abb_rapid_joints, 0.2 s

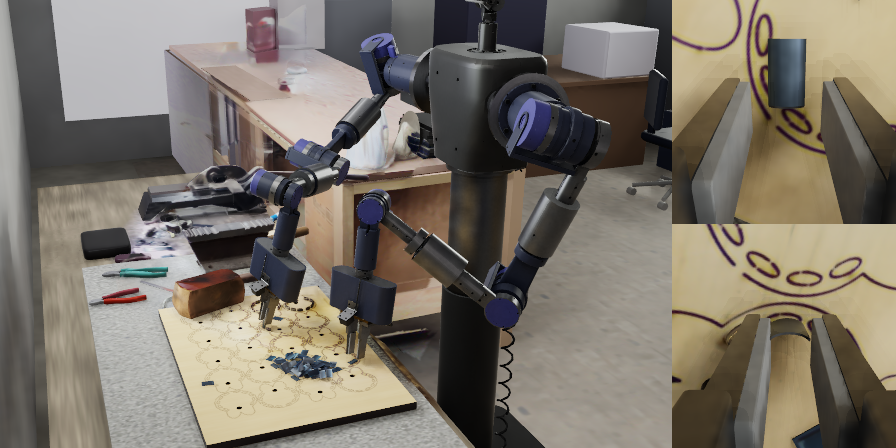R joints 158 -110 -116 -32 4 96 26, 515 50 48, 19 -13 -97, 32 -93 19, 13. L joints 72 105 -69 -104 15 122 -59, 373 261 43, 12 6 -99, 46 -89 0, 22. Camera 926 1683 889, -32 -88 -34, -94 34 0
T_ROB_R: MoveAbsJ [157.9,-110.5,-115.5,-31.5,4.4,95.9,25.7], vmax, fine, tool0;
T_ROB_R: g_MoveTo 12.9;
T_ROB_L: MoveAbsJ [71.6,105.3,-69.1,-104.4,15.0,121.7,-58.7], vmax, fine, tool0;
T_ROB_L: g_MoveTo 21.8;

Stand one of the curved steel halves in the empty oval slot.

T_ROB_R: MoveAbsJ [157.5,-110.5,-115.7,-31.7,4.3,95.5,26.0], vmax, fine, tool0;
T_ROB_R: g_MoveTo 0.0;
T_ROB_L: g_MoveTo 20.9;
